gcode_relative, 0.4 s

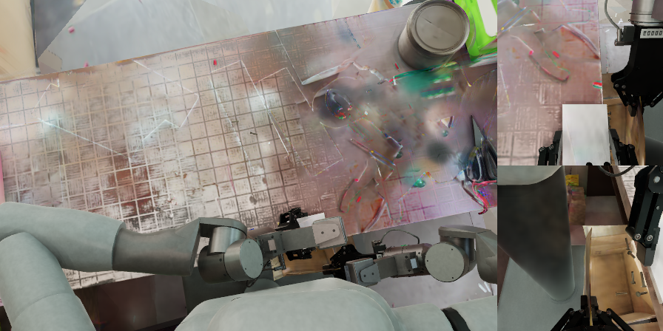R 81 -136 -53, 2 74 -67, 100 -3 0, 2. L 164 -98 16, 6 -58 -82, -100 -4 -5, 59. Camera 151 19 961, 17 -3 -98, -17 -99 0

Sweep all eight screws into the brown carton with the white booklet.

T1 G91 G1 X0.0 Y0.0 Z0.0 A0.0 B0.0 C0.0 S0.0
T2 G91 G1 X-7.8 Y-1.2 Z10.4 A0.3 B0.1 C-2.2 S17.8
